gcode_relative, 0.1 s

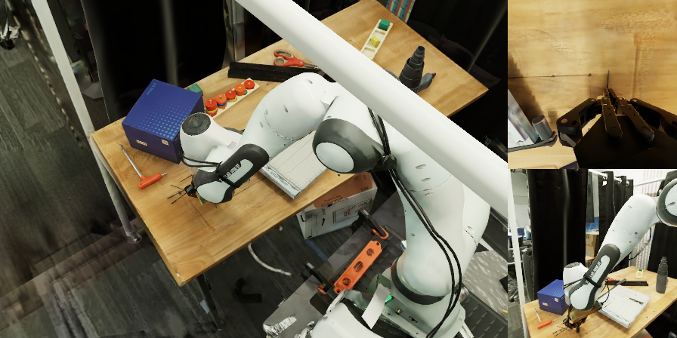R 560 192 15, -1 -1 -100, 19 98 -1, 1. Camera -41 552 1234, 40 -36 -84, -67 -74 -1

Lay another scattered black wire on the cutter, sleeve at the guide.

G91 G1 X0.1 Y-0.1 Z0.7 A0.0 B0.0 C0.0 S0.3
